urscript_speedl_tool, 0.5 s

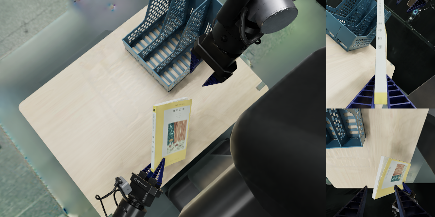R 99 682 208, -27 94 -22, 66 2 -75, 49. L -8 840 -21, 47 -1 88, 69 -63 -37, 17. Camera 978, 0 99 17, 100 0 0

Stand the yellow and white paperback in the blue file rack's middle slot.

speedl(in_tool([-0.051, 0.037, 0.015, 0.00, -0.48, 0.03]), a=5) # right
rq_move(132) # right
speedl(in_tool([0.079, -0.047, 0.029, -0.37, -0.34, 0.85]), a=5) # left
rq_move(255) # left
